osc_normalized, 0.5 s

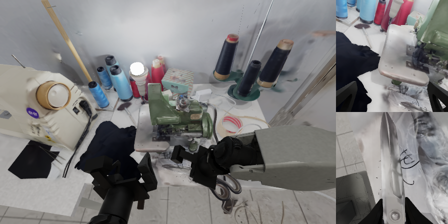R 420 194 48, 10 36 -93, 97 -26 1, 26. L 407 364 175, 92 0 -38, 12 -95 29, 89. Camera 269 240 565, 61 7 -79, 4 -100 -6

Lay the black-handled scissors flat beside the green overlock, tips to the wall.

[0.002, -0.001, 0.089, 0.049, -0.026, -0.004, 1.00, 0.000, 0.000, 0.000, 0.000, 0.000, 0.000, -0.98]
